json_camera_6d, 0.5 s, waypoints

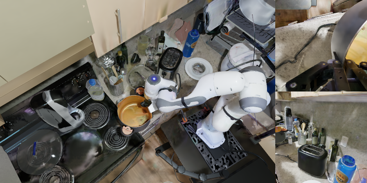R 77 96 1288, -2 47 88, -89 39 -22, 4. Camera 1344, 1 -46 -89
{"arm": {"position": [0.077, 0.096, 1.288], "rotation": [0.449, 0.792, -0.414, -0.893, 0.390, -0.224], "gripper": 0.004}}

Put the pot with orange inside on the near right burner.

{"arm": {"position": [-0.059, 0.153, 1.272], "rotation": [0.823, 0.507, -0.257, -0.568, 0.721, -0.396], "gripper": 0.000}}
